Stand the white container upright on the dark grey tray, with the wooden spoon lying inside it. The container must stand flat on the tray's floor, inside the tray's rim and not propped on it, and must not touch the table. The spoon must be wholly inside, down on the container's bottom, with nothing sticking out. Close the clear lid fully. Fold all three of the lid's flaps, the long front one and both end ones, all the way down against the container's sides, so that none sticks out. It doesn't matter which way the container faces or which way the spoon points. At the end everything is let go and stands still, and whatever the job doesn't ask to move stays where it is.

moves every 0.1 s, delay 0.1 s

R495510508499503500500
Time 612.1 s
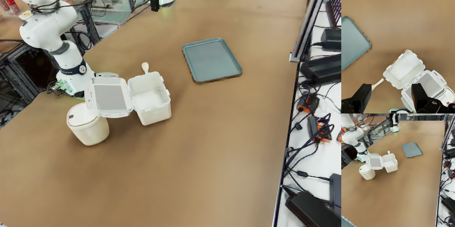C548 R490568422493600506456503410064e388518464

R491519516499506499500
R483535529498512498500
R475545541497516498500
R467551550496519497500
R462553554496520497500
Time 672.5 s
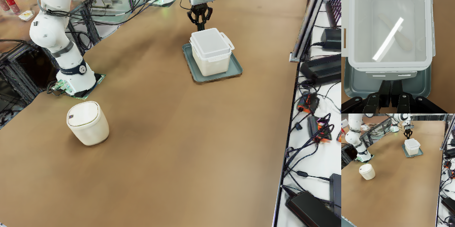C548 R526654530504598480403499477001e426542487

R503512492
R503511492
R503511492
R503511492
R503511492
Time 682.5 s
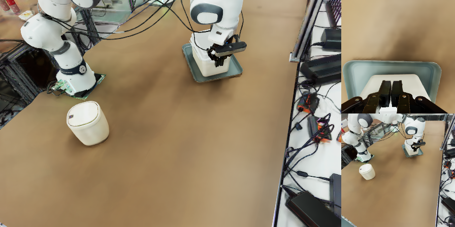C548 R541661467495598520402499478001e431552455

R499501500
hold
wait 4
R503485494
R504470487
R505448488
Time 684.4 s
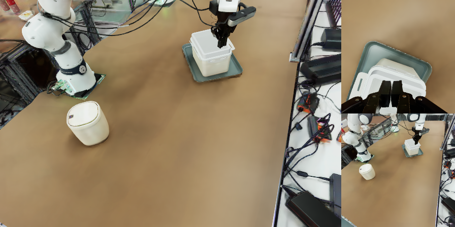C548 R545640473494600507419499441001e430548462

R517502524498470498499
R517502524498471499499
R517502525498471499499
R517502525498471499499
R517503525498470499499
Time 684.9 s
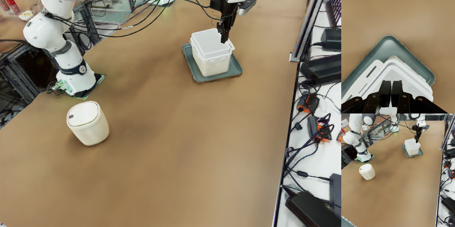C548 R549639482495600499444496417001e433552467

R516503525498470499499
R516503524498470499499
R515503524498471499499
R516503524498471499499
R516503525498471498499
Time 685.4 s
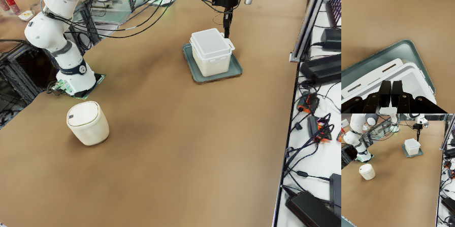C548 R553639491500600491476492403001e435555473

R517503525498471498499
R517504524498470498499
R516505522498471498499
R514506516499478499499
R511510511500486500499
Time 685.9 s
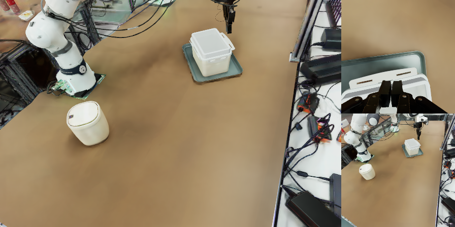C548 R556639499506599486509486401001e436556477

R510513507501491501499
R510515506502493502499
R510515506502494502499
R510515505501495502499
R508515505501495502499
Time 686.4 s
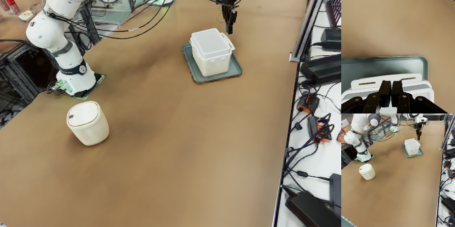C548 R557642501506599486518485403001e437558478

R507513505501495503499
R506510503501496503499
R505506501501497502499
R505505500501497501499
R504504500501497501499
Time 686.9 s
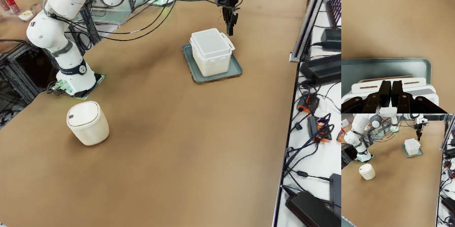C548 R558644502506599486520485403001e439562479

R504504500501497501499
R504503500
R503502500
R502501501
R501500502
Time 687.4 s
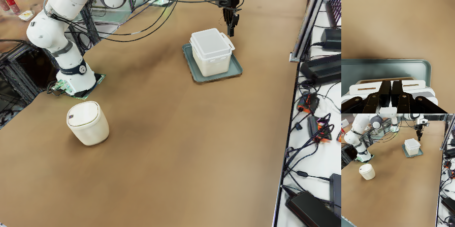C548 R559645502505599486522485404001e440563479

R499499502
R499499502
R498499501
hold
hold
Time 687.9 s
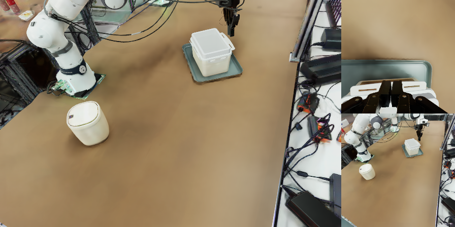C548 R559645502505599486523486404001e440564480

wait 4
R497510500500501503499
R495521501499501504499
R497521502500501504499
R500523503500500503499
R501522503500500503499
R501519502
